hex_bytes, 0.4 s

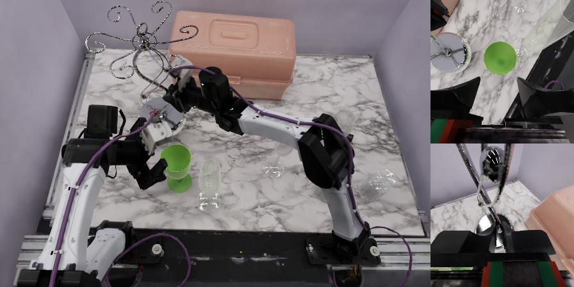R -113 747 575, -85 21 49, 49 -6 87, 10. L -127 750 362, 66 66 35, 47 0 -88, 91. Camera 936, 3 87 49, 100 -3 0

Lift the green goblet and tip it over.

6CA713A2E89784C7D3FFF800800800800800800000
